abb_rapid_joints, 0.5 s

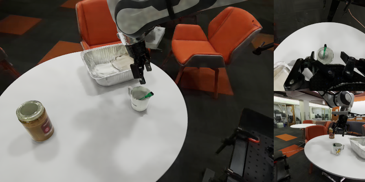R joints -6 42 6 -77 -8 96 -11, 624 -36 185, -40 -7 -91, -21 98 2, 88. Camera 404 474 660, 32 -63 -71, -85 -52 7
MoveAbsJ [-5.7,42.4,5.9,-76.5,-8.3,95.6,-11.3], vmax, fine, tool0;
g_MoveTo 88.0;

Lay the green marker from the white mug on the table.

MoveAbsJ [-4.1,46.4,4.5,-78.1,-9.2,95.2,-9.6], vmax, fine, tool0;
